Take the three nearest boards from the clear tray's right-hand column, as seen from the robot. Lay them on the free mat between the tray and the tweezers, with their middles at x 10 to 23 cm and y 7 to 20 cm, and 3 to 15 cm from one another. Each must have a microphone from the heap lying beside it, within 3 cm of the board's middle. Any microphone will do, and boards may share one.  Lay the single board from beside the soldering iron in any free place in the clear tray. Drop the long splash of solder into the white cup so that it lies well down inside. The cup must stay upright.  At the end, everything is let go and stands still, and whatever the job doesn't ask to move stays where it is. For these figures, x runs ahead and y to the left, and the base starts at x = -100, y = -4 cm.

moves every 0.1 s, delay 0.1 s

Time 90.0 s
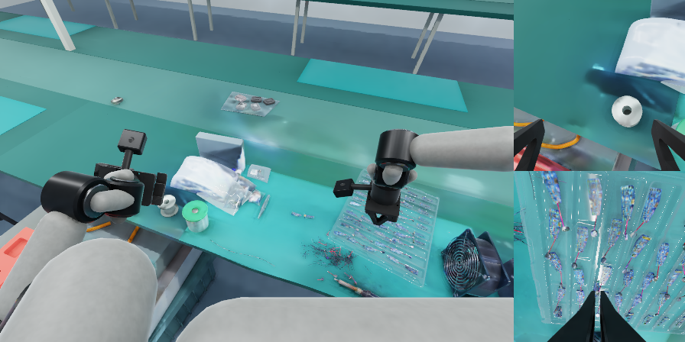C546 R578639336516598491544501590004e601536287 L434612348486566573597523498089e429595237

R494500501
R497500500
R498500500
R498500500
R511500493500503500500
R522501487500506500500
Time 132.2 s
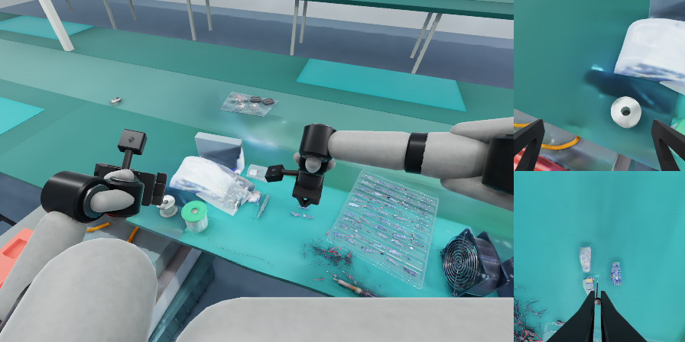C546 R533643353500600501530499595005e581553300 L433612348486566573597523498089e429595237

R496506505499499500500
R497507501
R499507499
R500509498
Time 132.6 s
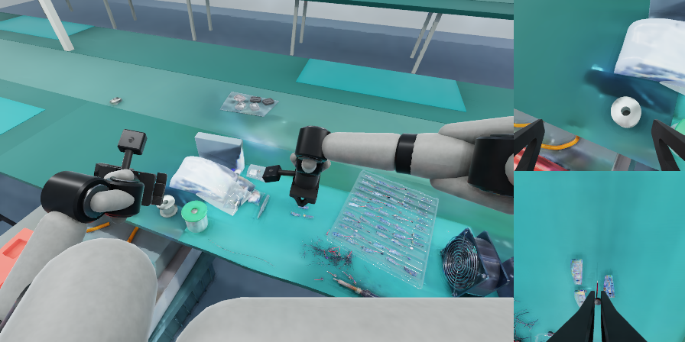C546 R532646355500600501529499596005e578554301 L433612348486566573597523498089e429595237

R500508498
R501508499
R500507499
R500505499
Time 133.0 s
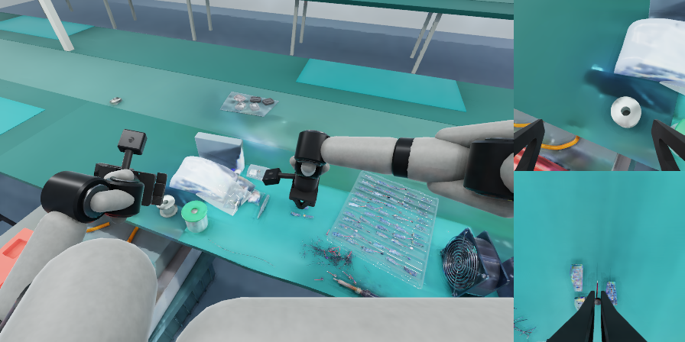C546 R532648355500600500529500596005e578556301 L433612348486566573597523498089e429595237

R500503499
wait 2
R502501497
R505501496
R505501496
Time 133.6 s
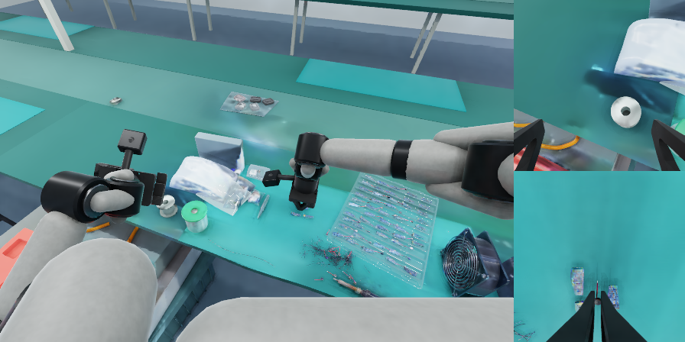C546 R532649355500600500529500596005e578556301 L433612348486566573597523498089e429595237

R504501497
R502501498
hold
R501500498
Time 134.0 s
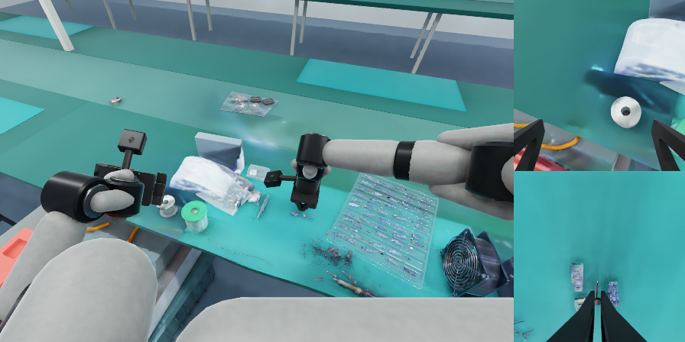C546 R533649354501600500529499596005e578556301 L433612348486566573597523498089e429595237

hold
hold
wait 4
R502501499
R504502498
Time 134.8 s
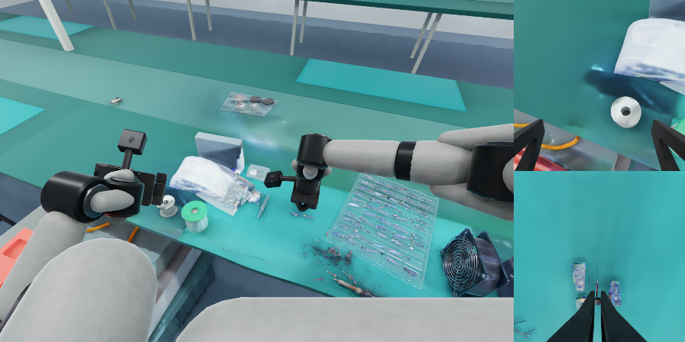C546 R533649354500600500529500596005e579556300 L433612348486566573597523498089e429595237

R503502498
R502501499
hold
hold
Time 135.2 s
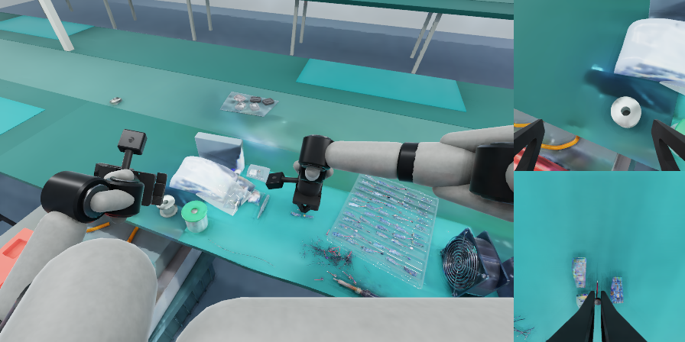C546 R534650353501600500529500596005e580556300 L433612348486566573597523498089e429595237

R500500501501500500506
R500500501500500500506
hold
hold
hold
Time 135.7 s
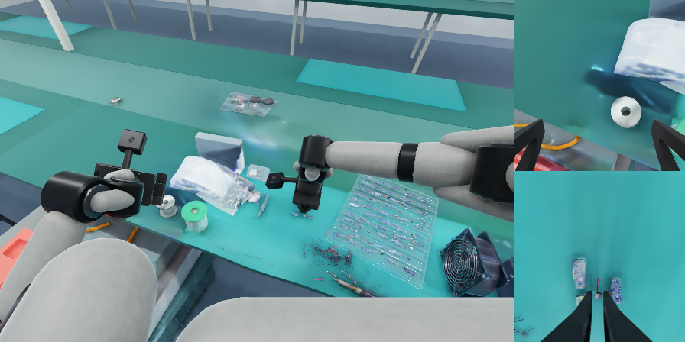C546 R534650353501600501529499596009e580556300 L433612348486566573597523498089e429595237

hold
R500491500
R500482500
R500466499501500501530
R501454500501500500530
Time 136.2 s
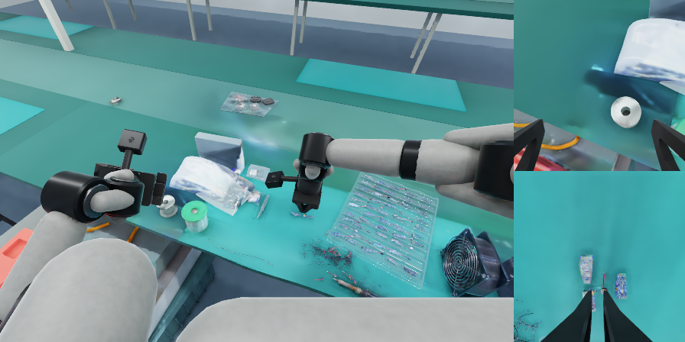C546 R534646352500600499528501596015e581554300 L433612348486566573597523498089e429595237

R503451496501500499519
R503453492
R502465488
R503475489
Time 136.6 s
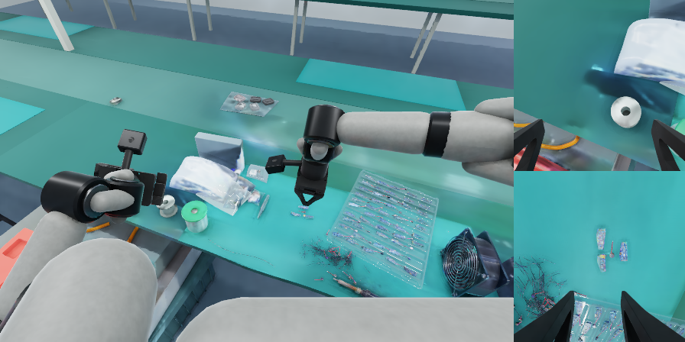C546 R533628347500600499528501596039e586544299 L433612348486566573597523498089e429595237

R503487495
R501493501
R501496504
R501497504
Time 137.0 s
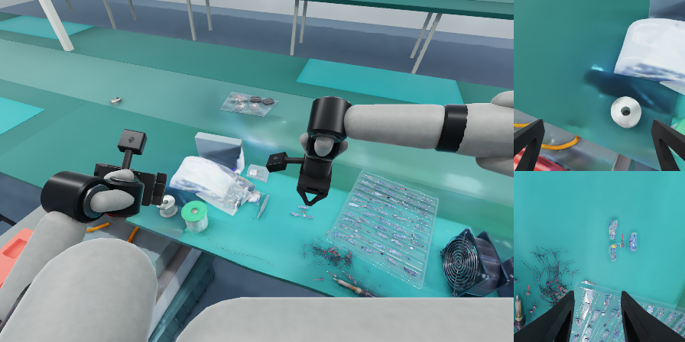C546 R534625345500600499528501596039e588542298 L433612348486566573597523498089e429595237

R502497504
R501497504
R501498503
R500499502
hold
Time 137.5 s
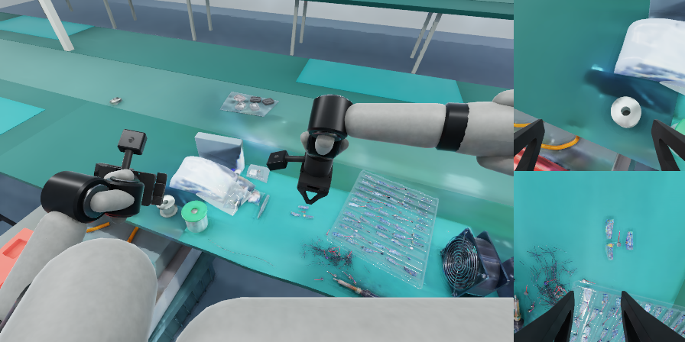C546 R534625346500600500528500596039e588542298 L433612348486566573597523498089e429595237

hold
hold
hold
hold
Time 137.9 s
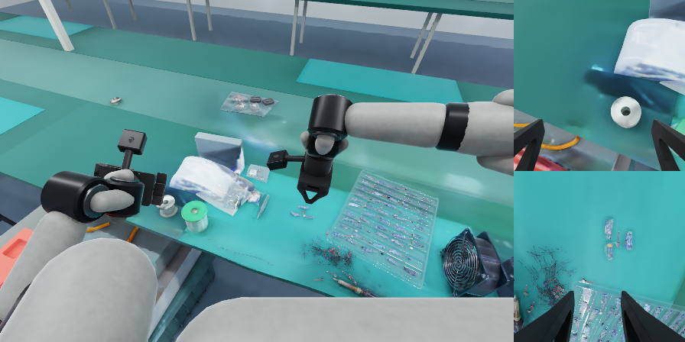C546 R534624346500600500528500596039e588542298 L433612348486566573597523498089e429595237

hold
hold
hold
hold
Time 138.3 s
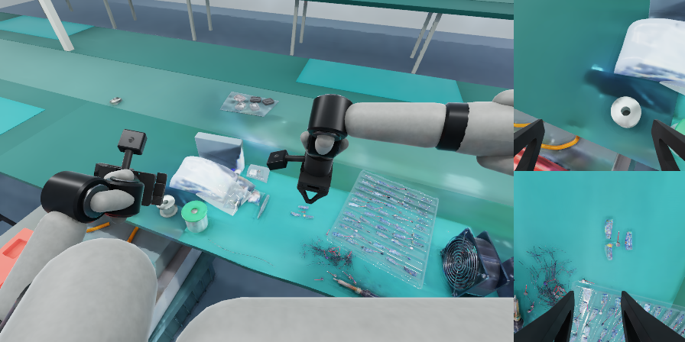C546 R534624346500600500528500596039e588542298 L433612348486566573597523498089e429595237

hold
hold
hold
hold
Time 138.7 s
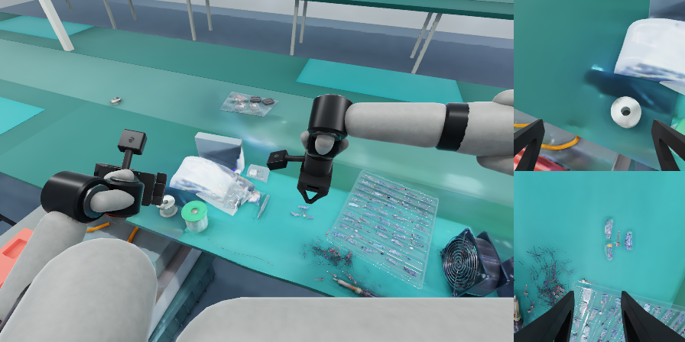C546 R534624346500600500528500596039e588542298 L433612348486566573597523498089e429595237

done
